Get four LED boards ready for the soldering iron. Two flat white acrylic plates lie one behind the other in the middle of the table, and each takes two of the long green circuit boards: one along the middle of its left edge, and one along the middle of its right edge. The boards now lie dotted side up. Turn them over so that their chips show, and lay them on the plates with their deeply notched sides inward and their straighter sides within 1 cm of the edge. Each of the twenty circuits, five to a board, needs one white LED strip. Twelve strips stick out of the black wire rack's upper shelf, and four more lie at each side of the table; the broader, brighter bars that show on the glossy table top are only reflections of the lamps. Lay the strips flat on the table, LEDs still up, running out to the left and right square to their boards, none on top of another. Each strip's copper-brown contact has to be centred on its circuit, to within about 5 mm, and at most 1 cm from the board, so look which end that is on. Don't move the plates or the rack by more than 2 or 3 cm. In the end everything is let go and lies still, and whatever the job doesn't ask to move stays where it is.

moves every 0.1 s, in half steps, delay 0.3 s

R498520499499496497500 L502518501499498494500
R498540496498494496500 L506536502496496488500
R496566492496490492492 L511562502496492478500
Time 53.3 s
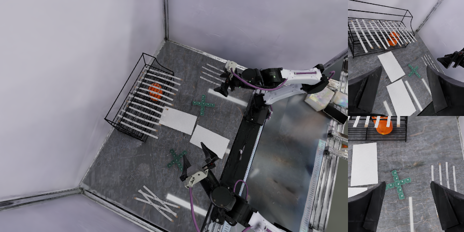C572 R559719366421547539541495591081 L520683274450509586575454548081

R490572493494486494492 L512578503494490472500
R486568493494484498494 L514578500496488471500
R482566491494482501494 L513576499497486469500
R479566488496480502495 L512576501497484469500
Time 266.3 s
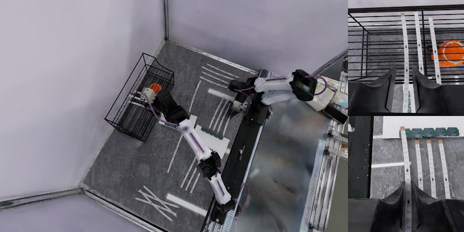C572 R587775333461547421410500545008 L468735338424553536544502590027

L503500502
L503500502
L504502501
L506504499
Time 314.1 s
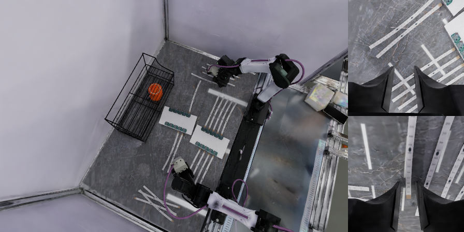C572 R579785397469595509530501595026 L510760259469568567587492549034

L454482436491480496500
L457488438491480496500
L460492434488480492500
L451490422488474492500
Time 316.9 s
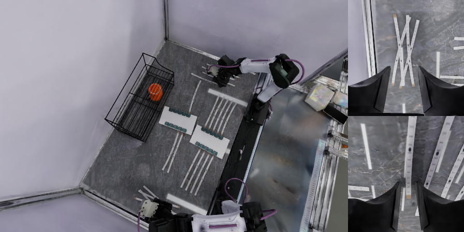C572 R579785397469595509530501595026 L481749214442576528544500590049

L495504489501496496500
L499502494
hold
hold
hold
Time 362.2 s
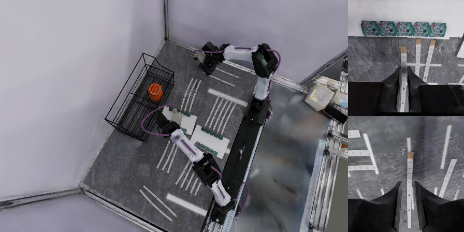C572 R559781416473596511544502590022 L500777310514595529593497464008

R489510509505500503500 L501534496495496504492
R490508508505500503500 L501530496495496504492
R493506507 L502528497493496503492
R493504507 L504526498493496503492
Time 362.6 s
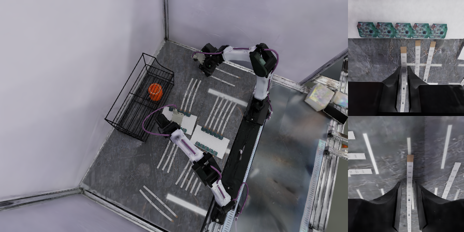C572 R559784416473596511544502590022 L501779310514595529593497464008

R490502508 L504524498493496503492
R490502508 L501520498495496504492
R490502508 L499516497495496504492
R490502508 L496514495495496504492
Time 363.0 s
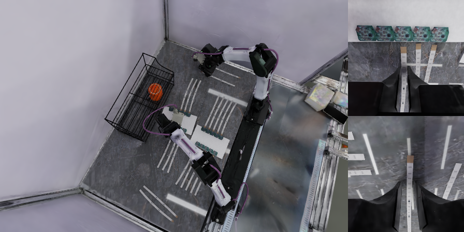C572 R559785416473596511544502590022 L501781310514595529593497464008

R491502506 L496514495495494504492
R490502508 L496512495495496504492
R490502508 L496510495497496505492
R490502508 L496510495
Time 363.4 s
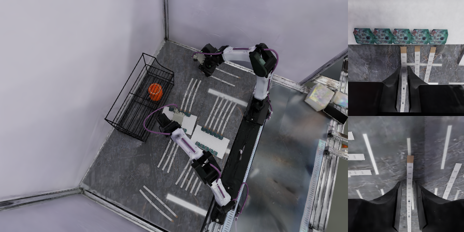C572 R559785416473596511544502590022 L502781311514595528593497464008

R491502506 L499508494
R491502506 L502508494
R491502506 L502504497
R496504502 L501500498
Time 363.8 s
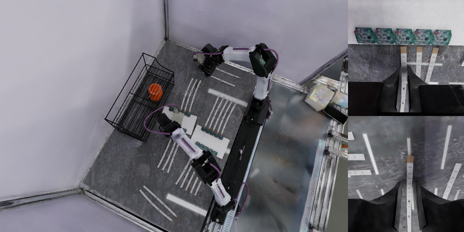C572 R559785416473596512544502590022 L501782311512595528594498465008

hold
hold
hold
R501504498 L500496500
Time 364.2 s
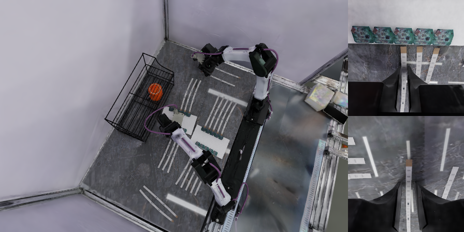C572 R557785417471595513544501590022 L501783310511596527594499466008

L500496500
L500496500
R503504499 L500496500
L500496500
L500496500
L500496500
L498496499
L495496497
L495496497
L497496498
L498496499
L498496499
L498496499
L498496499
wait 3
L499496502
L499496502
L498496503
L498496503
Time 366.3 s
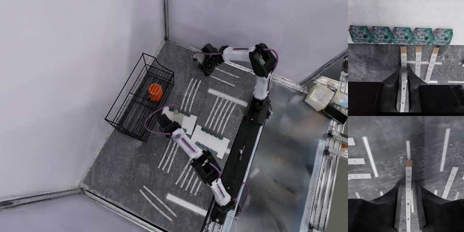C572 R557785417471595513544501590022 L501783310512596526594498465008

R501502498498500499477 L498496503500498500514
R501502498498500499477 L498496503502498501511
R501502496497500501486 L498496503502498501510
R500498493494500501493 L497496505
R501498491494500501493 L497496505
R501498491496500499493 L497496505
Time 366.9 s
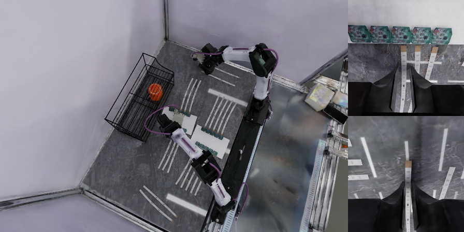C572 R558785418472595515545499590008 L502783310512596526594498465019

R501498491 L498494503
R500498493 L498492503
R502498494 L498474503
R502498494 L498458503
R500488493 L493450474498490499500
R500476493 L492448444492480497500
R500474493 L495462436491478496500
R499460494 L495482415486472496500
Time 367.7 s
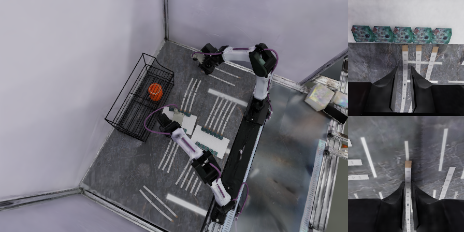C572 R558785418472595515545499590008 L501781310512596527594498465019

R492446497499498504493 L499506398481470492500
R487432501501496506493 L500520385475466491500
R482432505503498509493 L496518406480472494500
R474430502507492512493 L493512406479472496500
